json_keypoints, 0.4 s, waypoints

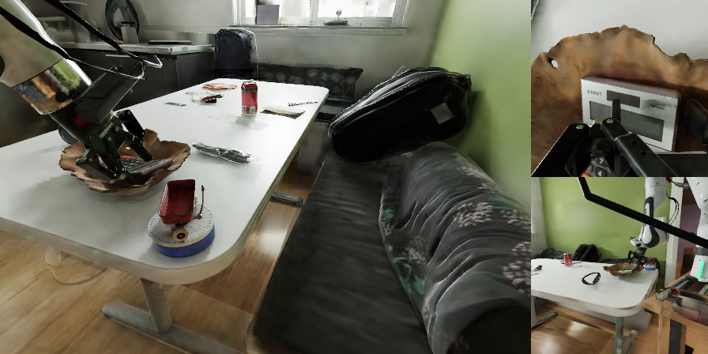R 449 -27 54, 45 -8 -89, -80 -48 -36, 61. Camera 263 -514 307, 66 56 -50, 65 -76 3
{"arm": {"points": [394.8, -17.0, 160.5, 481.4, -7.3, 68.5, 416.5, -46.6, 39.2]}}

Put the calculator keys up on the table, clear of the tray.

{"arm": {"points": [395.1, -14.8, 156.6, 482.9, -5.2, 65.9, 418.8, -44.7, 35.9]}}
